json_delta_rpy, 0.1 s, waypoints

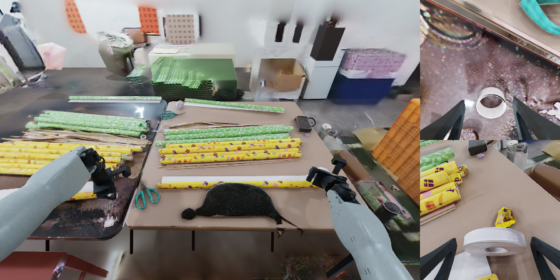R 694 -423 42, 85 -24 -47, -34 -93 -15, 90. L 609 471 26, 4 -8 -100, -91 -42 0, 58. Base. Camera 155 61 694, 76 1 -65, 1 -100 -1

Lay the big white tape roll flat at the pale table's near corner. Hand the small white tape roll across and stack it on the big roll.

{"right": {"position": {"x": 5.2, "y": -2.1, "z": -1.0}, "rotation": {"roll": -0.1, "pitch": 0.1, "yaw": 0.3}, "grip": 0.92}, "left": {"position": {"x": -1.4, "y": 0.3, "z": -6.7}, "rotation": {"roll": 0.6, "pitch": 0.4, "yaw": 0.2}, "grip": 0.58}, "base": {"forward": -0.4, "left": 0.1, "turn_left": 0.0}}
